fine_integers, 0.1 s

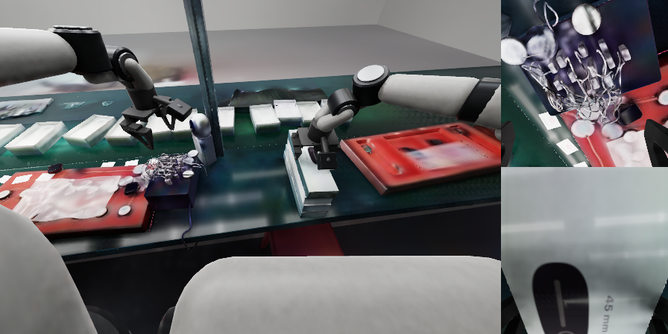R 496 -122 122, 16 1 -99, -4 100 0, 79. L 483 305 214, 0 0 -100, -95 30 0, 89. Base. Camera 63 59 519, 70 1 -72, 0 -100 -1
49607,-12187,12242,-622,29758,64,7908,48298,30520,21400,-18576,25324,70,8919,0,0,0

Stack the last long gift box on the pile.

49742,-12084,12529,-595,29723,131,8997,48284,30523,21401,-18591,25318,80,8919,0,0,0
